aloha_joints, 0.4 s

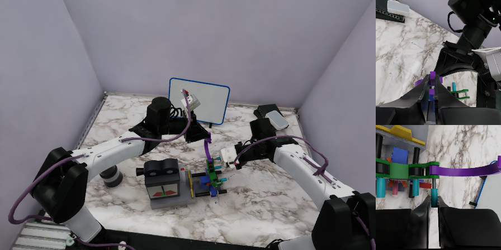R joints 15 88 65 -44 -50 -100, 308 -114 157, 4 80 -60, 80 33 50, 10. L joints -32 95 67 19 43 -15, 342 -41 257, 27 -95 -13, -88 -30 36, 7. Camera -77 5 810, 63 4 -78, 9 -100 3
[-0.550, 1.665, 1.175, 0.334, 0.745, -0.270, 0.08, 0.254, 1.538, 1.136, -0.760, -0.869, -1.747, 0.12]

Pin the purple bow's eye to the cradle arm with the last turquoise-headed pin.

[-0.551, 1.642, 1.141, 0.360, 0.729, -0.278, 0.00, 0.283, 1.537, 1.118, -0.718, -0.872, -1.700, 0.00]
